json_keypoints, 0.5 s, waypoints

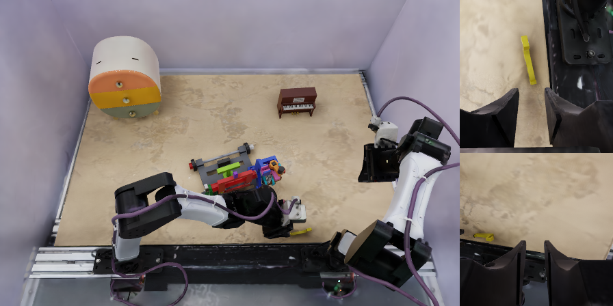R 196 -377 182, 39 17 -90, 11 -98 -14, 22. L 86 -167 49, -9 -85 -52, -99 5 10, 31. Camera -162 13 966, 49 -1 -87, -1 -100 0
{"right": {"points": [148.7, -398.2, 290.6, 193.8, -356.7, 185.3, 198.5, -398.3, 179.4]}, "left": {"points": [96.6, -65.4, 112.3, 60.4, -165.9, 51.9, 111.4, -168.2, 47.0]}}

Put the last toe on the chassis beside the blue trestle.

{"right": {"points": [148.7, -398.2, 290.6, 193.8, -357.2, 185.2, 198.4, -397.8, 179.5]}, "left": {"points": [101.8, -73.3, 101.8, 60.5, -177.8, 52.3, 111.9, -185.2, 52.2]}}
